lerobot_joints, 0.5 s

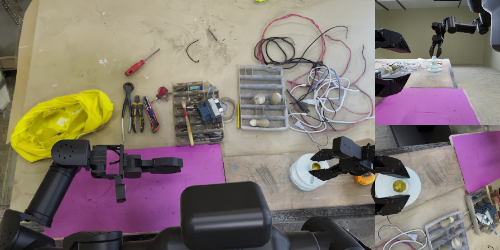R joints 54 -48 -50 -135 -6 31 80, 267 -374 137, 16 43 -89, 94 -34 0, 40. L joints -15 54 -25 -98 -49 -69 0, 295 69 165, 0 -98 -18, 1 18 -98, 49. Camera -2 58 1188, 39 -2 -92, -8 -100 -1
{"right_j1.pos": 53.8, "right_j2.pos": -47.9, "right_j3.pos": -49.7, "right_j4.pos": -135.3, "right_j5.pos": -6.3, "right_j6.pos": 30.5, "right_j7.pos": 80.0, "right_grip.pos": 37, "left_j1.pos": -14.6, "left_j2.pos": 53.9, "left_j3.pos": -24.5, "left_j4.pos": -98.2, "left_j5.pos": -49.3, "left_j6.pos": -68.9, "left_j7.pos": 0.1, "left_grip.pos": 46}

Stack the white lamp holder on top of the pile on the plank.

{"right_j1.pos": 54.0, "right_j2.pos": -47.6, "right_j3.pos": -48.8, "right_j4.pos": -135.1, "right_j5.pos": -5.8, "right_j6.pos": 29.7, "right_j7.pos": 79.2, "right_grip.pos": 55, "left_j1.pos": -14.7, "left_j2.pos": 54.2, "left_j3.pos": -24.9, "left_j4.pos": -98.3, "left_j5.pos": -49.3, "left_j6.pos": -68.6, "left_j7.pos": 0.5, "left_grip.pos": 46}
